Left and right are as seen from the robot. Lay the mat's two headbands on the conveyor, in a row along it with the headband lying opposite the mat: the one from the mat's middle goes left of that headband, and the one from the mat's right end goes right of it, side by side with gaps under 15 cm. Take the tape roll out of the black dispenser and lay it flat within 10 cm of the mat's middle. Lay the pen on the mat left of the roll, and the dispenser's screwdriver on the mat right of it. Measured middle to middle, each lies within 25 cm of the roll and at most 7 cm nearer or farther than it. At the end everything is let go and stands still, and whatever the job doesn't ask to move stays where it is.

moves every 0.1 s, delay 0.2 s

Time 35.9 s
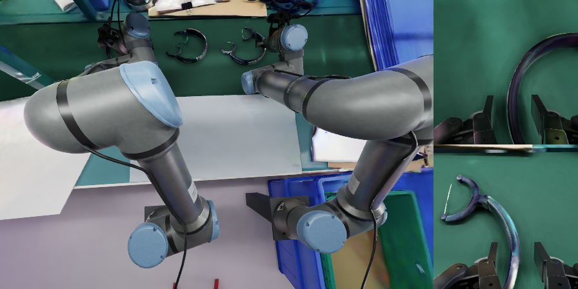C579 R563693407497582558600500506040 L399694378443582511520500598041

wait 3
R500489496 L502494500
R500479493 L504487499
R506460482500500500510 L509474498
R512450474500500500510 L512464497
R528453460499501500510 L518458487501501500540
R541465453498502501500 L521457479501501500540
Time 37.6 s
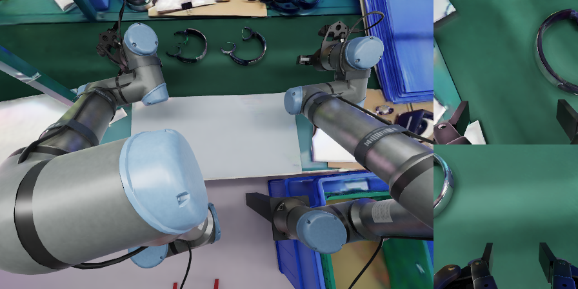C579 R598668366501586550600501498050 L418670352449583522542502591088

R555485447496504500500 L522474456499520498500
R556485449495505500500 L521472457499521499500
R560486451496504500500 L519466459499521498500
R561486453497504501500 L518464460499521499500
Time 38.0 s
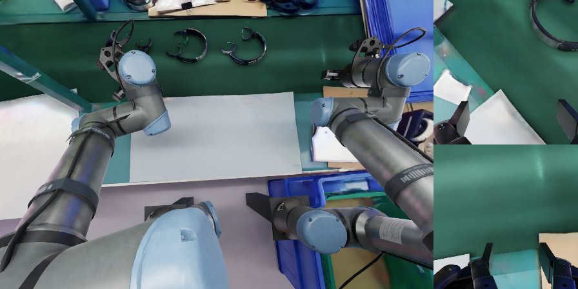C579 R618663347503589545600500492050 L426662335458585532563502577088

R563487456497503501500 L515458464499521499500
R564487458496502501500 L513457466499521499500
R566486463493504501500 L509453469499521498500
R568486465489505502500 L508452471498521498500
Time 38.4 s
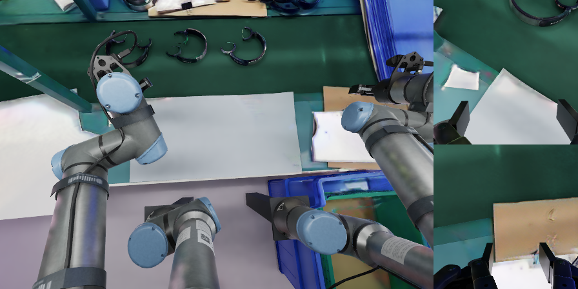C579 R639659330504591541599501488050 L433649321469586540582502558088

R570487469487507503500 L505448475499520499500
R571488470486507503500 L503446478499519499500
R572489472487507503500 L501445481499518499500
R572488473487507503500 L500444482499518499500
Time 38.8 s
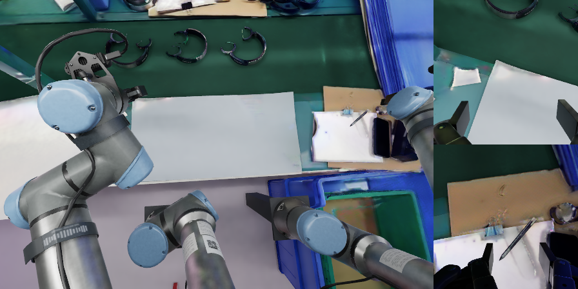C579 R667654316504597526598502480050 L435630310483588545595501532088

R573489474487507503500 L500445483499516499500
R572489475486507503500 L499446483500514499500
R568490476488506502500 L499453486500510500500
R564490477490505502500 L499460488500506500500
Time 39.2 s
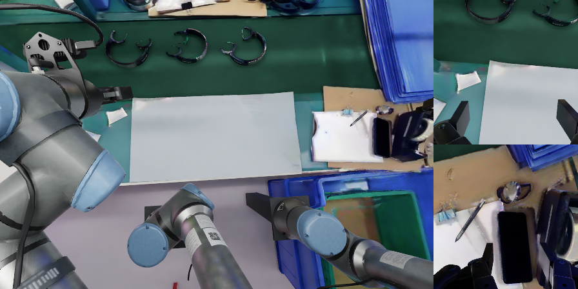C579 R690651308502599511596501472050 L436613304493589546599500514088

R547492483494503501500 L500472492
R534494488497501501500 L500479494
R514498495 L500490497
R507499497 L500495499
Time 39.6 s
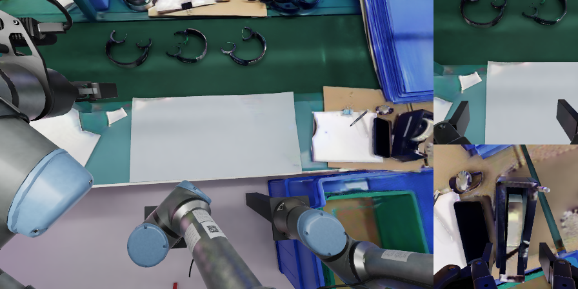C579 R711648300500600500594500467050 L435600300497589546600500507088

hold
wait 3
R498509503500501500500
R495519505500502500500
R493534507500503500500
